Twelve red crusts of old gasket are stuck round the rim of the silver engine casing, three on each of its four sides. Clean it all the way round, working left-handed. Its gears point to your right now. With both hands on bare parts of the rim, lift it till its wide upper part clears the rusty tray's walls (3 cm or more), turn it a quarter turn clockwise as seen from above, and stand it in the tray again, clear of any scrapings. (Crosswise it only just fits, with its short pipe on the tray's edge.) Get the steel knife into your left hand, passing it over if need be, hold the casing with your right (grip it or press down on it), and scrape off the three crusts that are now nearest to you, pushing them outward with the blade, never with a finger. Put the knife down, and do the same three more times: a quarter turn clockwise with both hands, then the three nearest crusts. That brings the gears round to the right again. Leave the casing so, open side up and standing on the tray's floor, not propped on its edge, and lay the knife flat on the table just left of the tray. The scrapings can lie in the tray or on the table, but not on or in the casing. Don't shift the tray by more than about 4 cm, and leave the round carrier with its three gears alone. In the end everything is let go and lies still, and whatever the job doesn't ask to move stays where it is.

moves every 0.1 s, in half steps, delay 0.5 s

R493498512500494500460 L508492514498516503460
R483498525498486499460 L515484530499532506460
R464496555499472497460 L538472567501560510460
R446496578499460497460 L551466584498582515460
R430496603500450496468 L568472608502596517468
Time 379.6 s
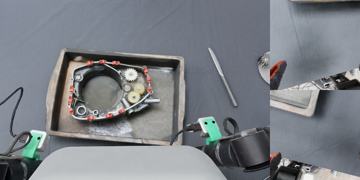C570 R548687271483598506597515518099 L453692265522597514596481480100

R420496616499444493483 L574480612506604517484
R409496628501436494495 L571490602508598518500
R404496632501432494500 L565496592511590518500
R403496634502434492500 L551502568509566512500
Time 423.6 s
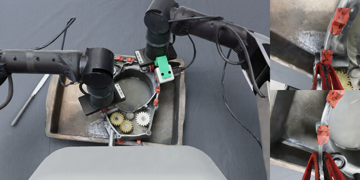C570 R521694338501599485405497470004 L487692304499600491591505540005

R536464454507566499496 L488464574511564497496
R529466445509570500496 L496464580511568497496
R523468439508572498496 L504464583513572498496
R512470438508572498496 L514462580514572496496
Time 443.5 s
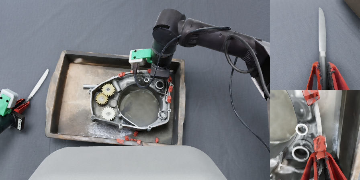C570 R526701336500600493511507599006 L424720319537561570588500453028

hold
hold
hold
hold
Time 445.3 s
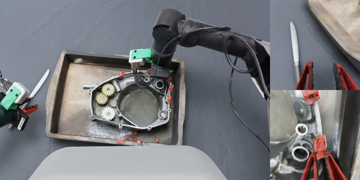C570 R526701336500600493511507599006 L439701311546579542568499427030

L634500471502570538495
L615514471503560532500
L575526481503538523500
L546534487502520513500
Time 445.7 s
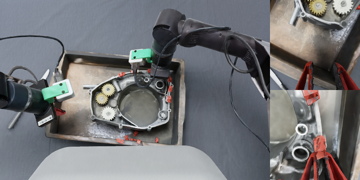C570 R526701336500600493511507599006 L466686304533594506520499402027

L518526492501508505500
L504514498
L497504501
L495502501
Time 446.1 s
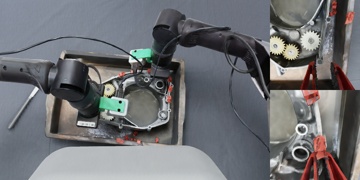C570 R526701336500600493511507599006 L487688299512599498481500402023

L496500502
L495500504
L495500504
L496500502
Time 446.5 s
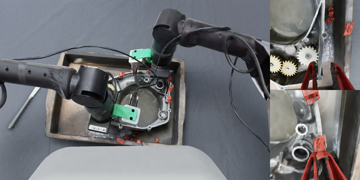C570 R526701336500600493511507599006 L490692298510599497477500403023

L496500502
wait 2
L499504502
L499508502
L500518500
L500524500
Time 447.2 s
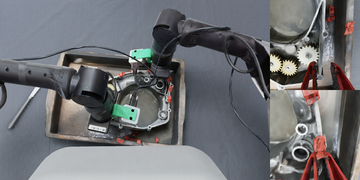C570 R526701336500600493511507599006 L489692298509600498477500403023

L500530500
L500530500
L499528497
L500524496
L501516498
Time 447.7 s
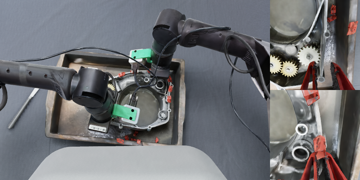C570 R526701336500600493511507599006 L489695299509600498477500403023

L501508498
L500502500498500499478
L501500498498500499478
L501500498500500500490
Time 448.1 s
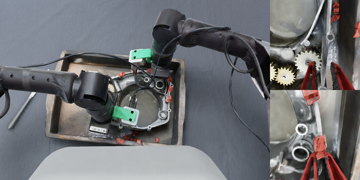C570 R526701336500600493511507599006 L489700299509600498478500403023

hold
hold
hold
hold
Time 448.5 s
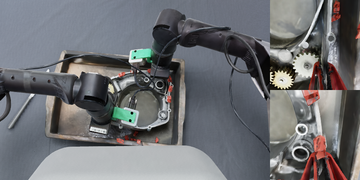C570 R526701336500600493511507599006 L489701299509600498477500403004

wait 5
R500492500 L502494501
R500484500 L502486501
R500468500 L500470500
R498456499 L499454502
R499438502 L499440506
R500424512 L499432518
R500426512504502500495 L496436519506502501497
R501436505 L496444516504504500497
R506454494502514501495 L485460522504516500497
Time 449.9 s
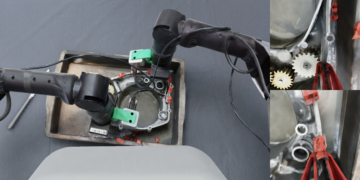C570 R526700334500600491511509599006 L489698296509599495478497402004

R511466485502526501495 L476472530504528500497
R511474472502540501495 L463480541503538499497
R514476464503550502495 L458484550503548499497
R507478451505558503495 L455484562504556500497
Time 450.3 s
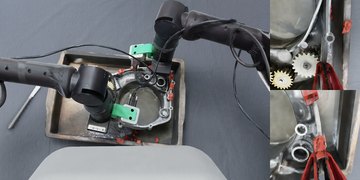C570 R526692335499600492512508599006 L489690298508600496477498403004

R504480445505564503495 L454484568503562502497
R492482438504568505495 L460482574503566502497
R483484433504570505495 L465482577503570502497
R468484431507568504495 L477480577504570500497
